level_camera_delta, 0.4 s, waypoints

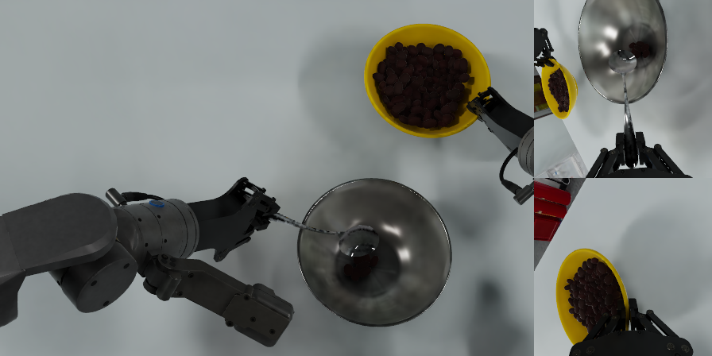R 246 830 435, -25 69 67, 65 64 -41, 5. L -2 792 290, 58 72 38, -49 68 -55, 14. Camera 895, 0 92 39, 100 0 0

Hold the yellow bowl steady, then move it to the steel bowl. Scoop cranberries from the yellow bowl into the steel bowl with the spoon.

R500500500500500500495 L500502502490495500486
